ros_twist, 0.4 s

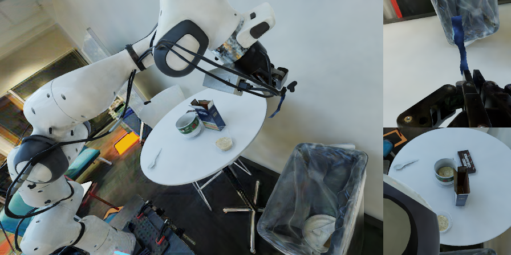R 629 -525 232, 31 -15 -94, 34 94 -4, 7. Camera 239 -762 519, 39 77 -50, 60 -63 -50

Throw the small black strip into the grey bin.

twist: {linear: {x: 0.000, y: -0.001, z: 0.001}, angular: {x: 0.00, y: -0.01, z: 0.00}}
gripper: {position: 0.047}
